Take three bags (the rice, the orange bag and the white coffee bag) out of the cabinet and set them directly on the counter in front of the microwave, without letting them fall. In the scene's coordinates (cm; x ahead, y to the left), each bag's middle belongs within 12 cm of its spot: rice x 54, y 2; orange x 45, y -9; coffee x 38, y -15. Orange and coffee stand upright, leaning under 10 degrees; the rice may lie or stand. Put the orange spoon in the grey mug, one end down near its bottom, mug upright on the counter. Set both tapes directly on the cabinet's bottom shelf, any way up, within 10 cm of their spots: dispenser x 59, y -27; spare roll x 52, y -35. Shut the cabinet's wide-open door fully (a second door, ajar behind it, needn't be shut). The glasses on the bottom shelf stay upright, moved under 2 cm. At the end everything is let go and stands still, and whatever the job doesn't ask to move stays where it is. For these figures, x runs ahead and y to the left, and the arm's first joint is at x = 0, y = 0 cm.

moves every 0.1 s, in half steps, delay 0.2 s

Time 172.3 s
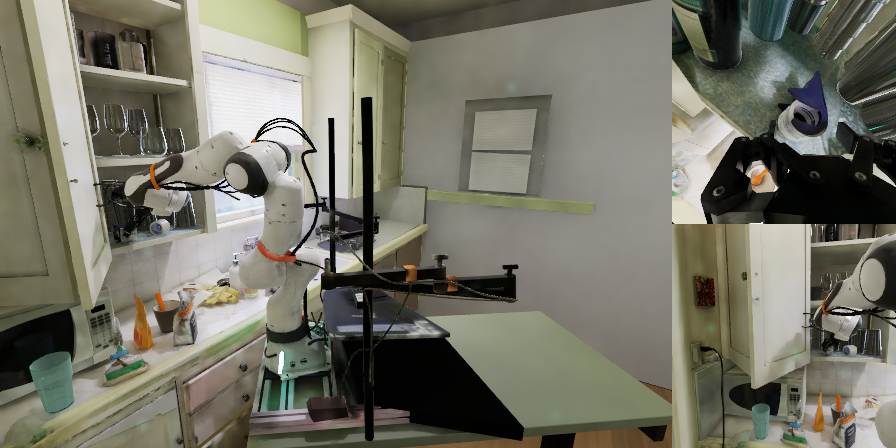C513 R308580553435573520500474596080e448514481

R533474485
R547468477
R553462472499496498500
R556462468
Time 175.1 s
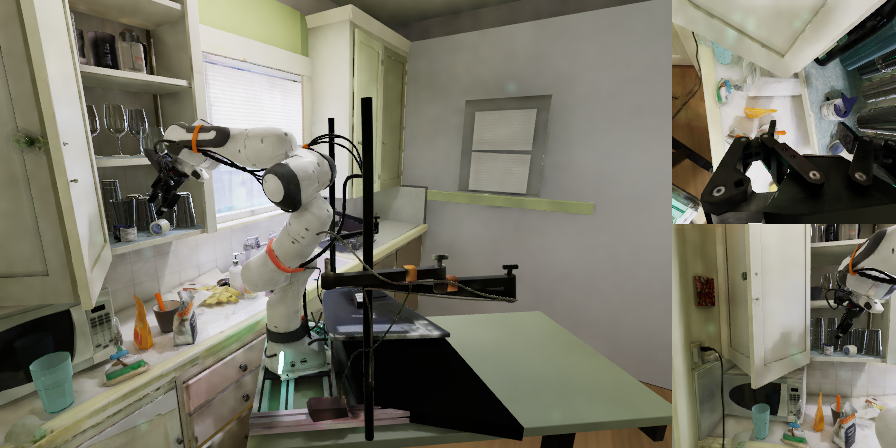C513 R343556532442581492436461566080e477520466

R501500502499498494500
R501500502499498494500
hold
R496500502
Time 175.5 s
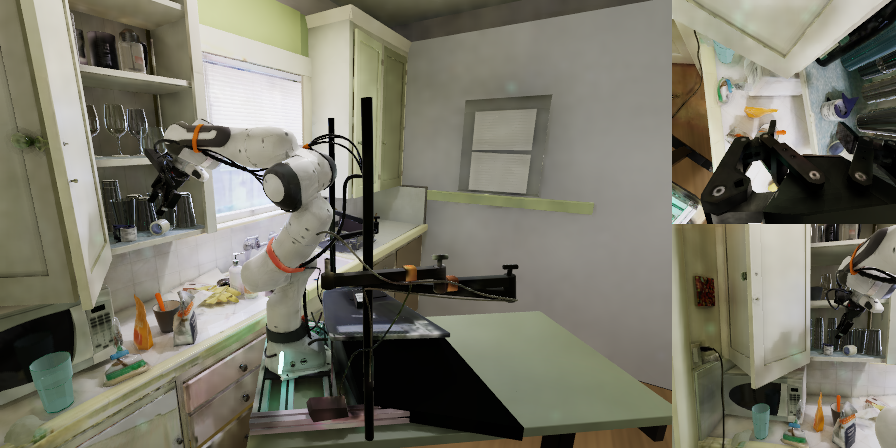C513 R343556532443581492435461565080e478520467

R495500502
R495502502
R496500502
hold
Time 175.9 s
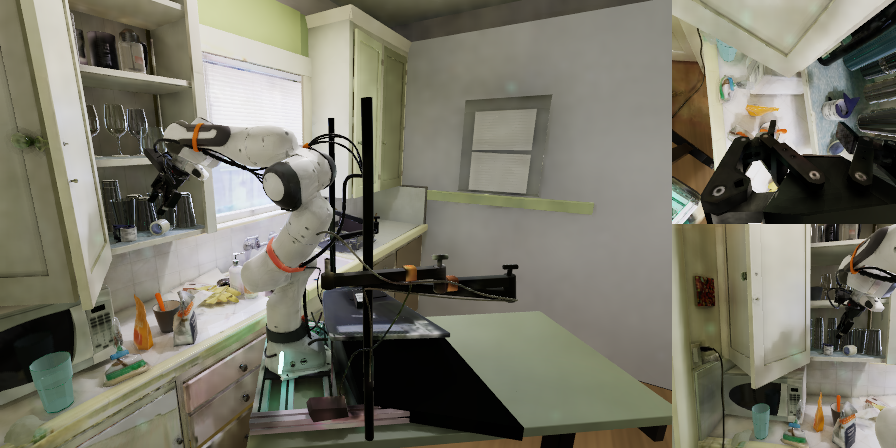C513 R344556532444582491434462565080e477520467

hold
hold
hold
hold
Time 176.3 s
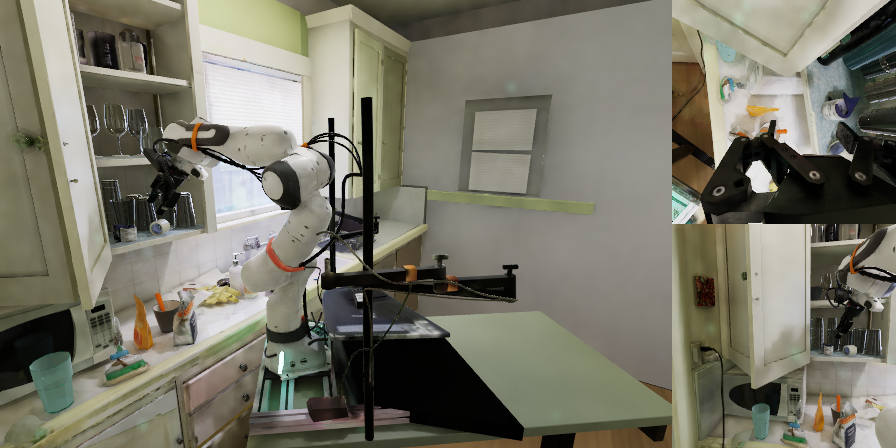C513 R343556532444583491434463565080e477519468

hold
R503498497503494501460
R506496493506488499460
R508492490510478498460
R512488488514470496460
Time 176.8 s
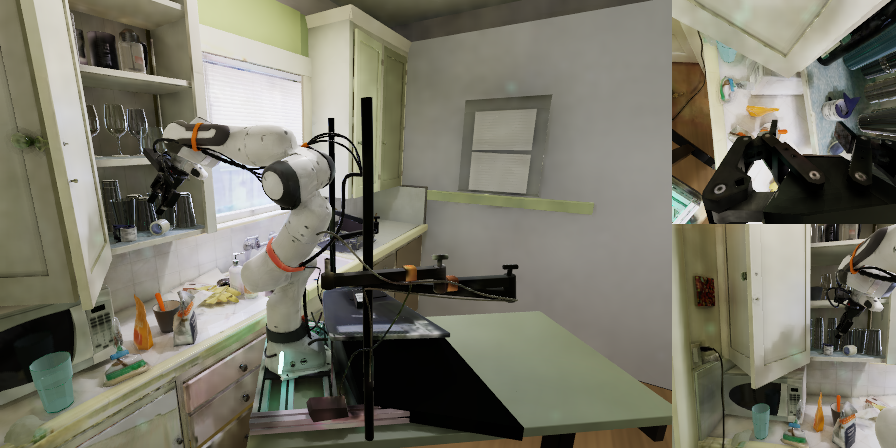C513 R343556532445583491434463565072e477519468

R513484485515464495460
R512482484516458493460
R510482483518454492462
R510480483520450491472
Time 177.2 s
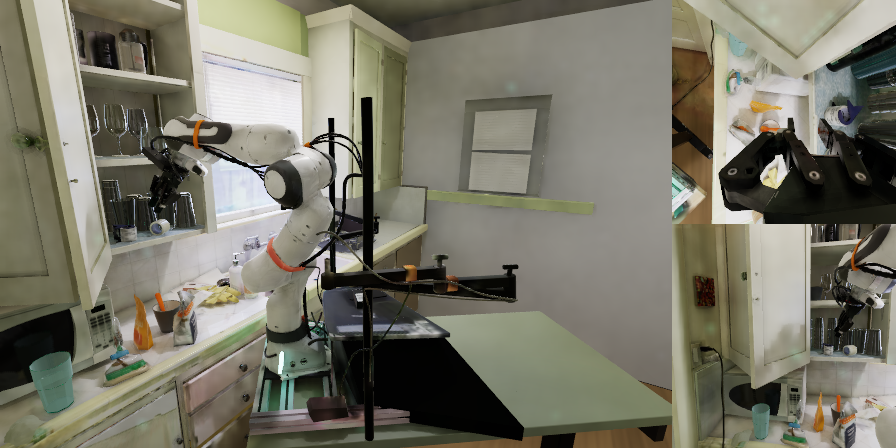C513 R345554529448585489425461554033e478519470

R508480483522448490481
R508478483523446492491
R507478481521444493500
R509478481520444491500
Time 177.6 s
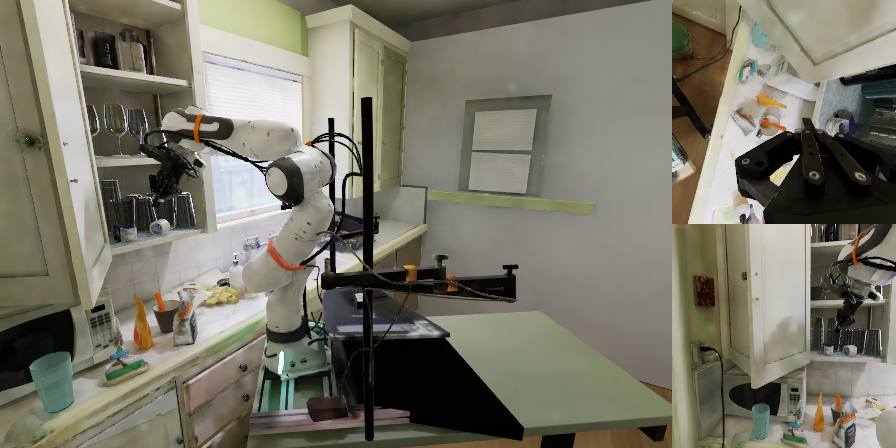C513 R348551526456589487413462531000e478518473

R509478476522444490500
R510478474522444490500
R513478466523446492500
R515476460523446492500
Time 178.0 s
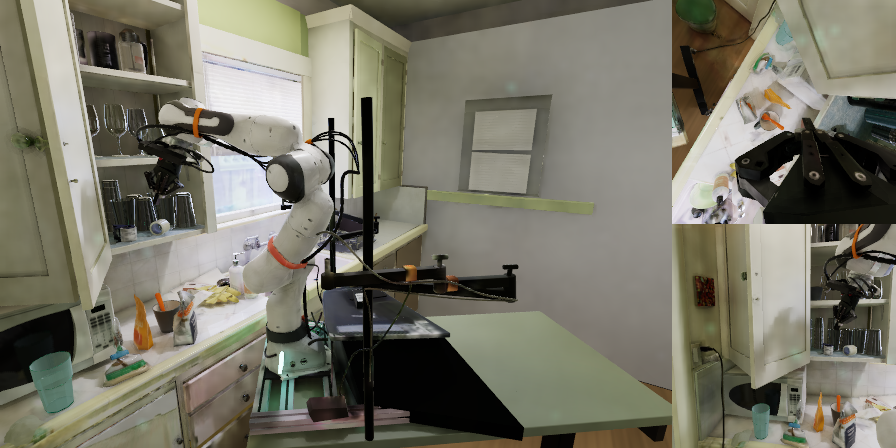C513 R351548523464592486407465504000e477517476

R518476452525446491500
R520476447525444491500
R521478438527444492500
R523478433527446492500
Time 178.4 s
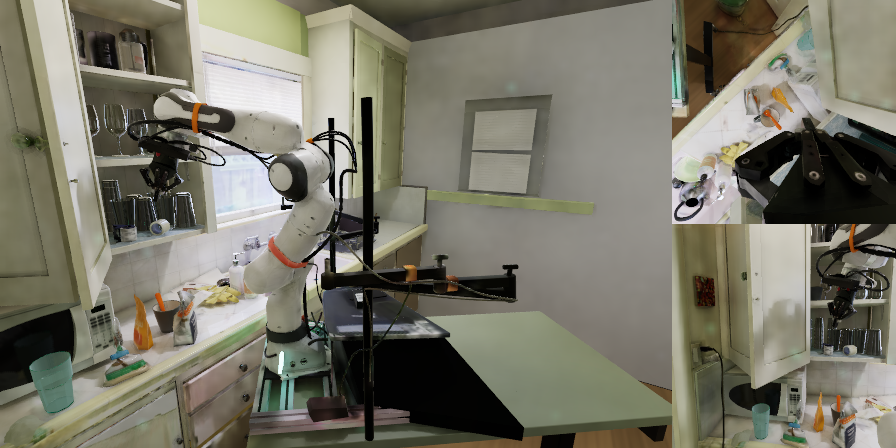C513 R355545517473595488407471477000e478517478

R526478425527446492500
R531478418529446491500
R534478415530448493500
R535478412530448493500
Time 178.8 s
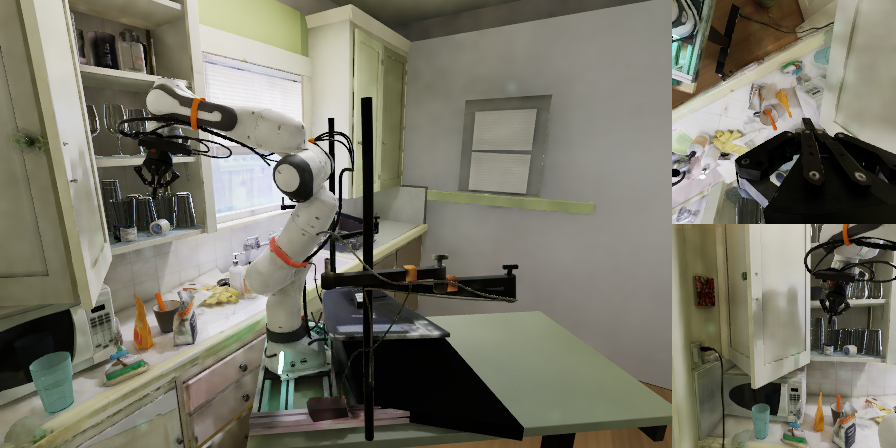C513 R359541507480598494415480451000e479517479

R527484433523460496500
R527486433521462497500
R528488430523460496500
R526490436520464495500
